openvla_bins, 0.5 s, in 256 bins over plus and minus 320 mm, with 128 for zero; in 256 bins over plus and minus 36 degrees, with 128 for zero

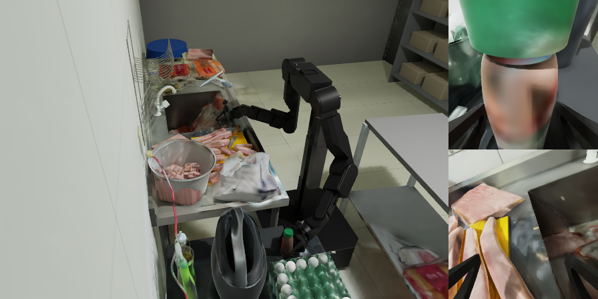R -37 -171 2051, -91 41 5, -9 -31 95, 99. L 284 448 1567, -82 49 -28, -53 -50 69, 79. Camera 1325, 0 -81 -59

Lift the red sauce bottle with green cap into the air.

128 128 128 130 128 127 252 127 128 127 127 128 130 114
